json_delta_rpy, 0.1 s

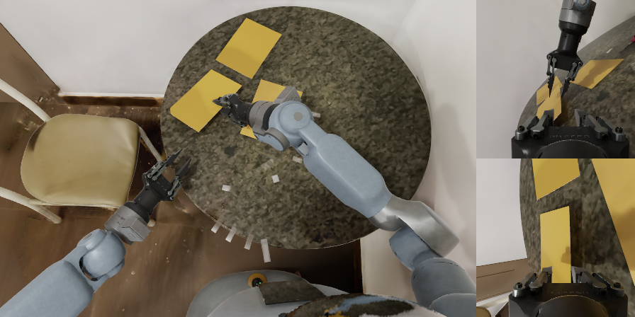R 596 83 41, 54 55 -64, -46 -45 -77, 29. L 438 175 74, 79 -58 -21, -57 -56 -60, 32. Camera 115 62 913, 34 -3 -94, -7 -100 0

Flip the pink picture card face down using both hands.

{"right": {"position": {"x": -6.1, "y": -5.3, "z": -2.6}, "grip": 0.29}, "left": {"position": {"x": -26.5, "y": -5.2, "z": -3.9}, "rotation": {"roll": -1.6, "pitch": 5.6, "yaw": 2.0}}}
